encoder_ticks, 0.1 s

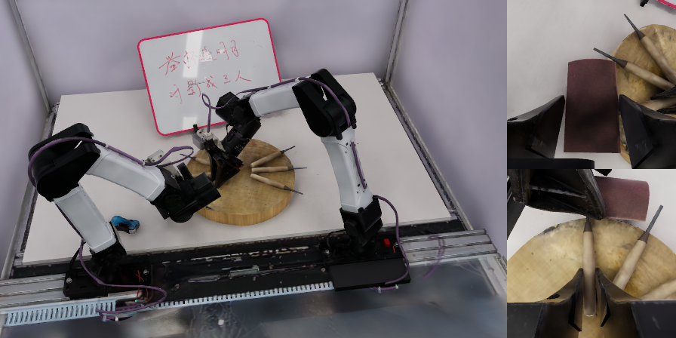R joints 39 116 81 -44 -51 -75, 240 34 64, -40 67 -62, 87 49 -3, 15. L joints -71 78 28 -22 -65 -90, 205 136 67, 90 17 -41, 31 -89 32, 66. Camera -739 62 1041, 72 -10 -69, -13 -99 0
2491,3372,2966,1550,1473,1199,15,1242,2936,2371,1801,1314,1024,66

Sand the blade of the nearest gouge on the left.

2497,3391,2948,1539,1518,1199,0,1180,2944,2448,1565,1416,828,46
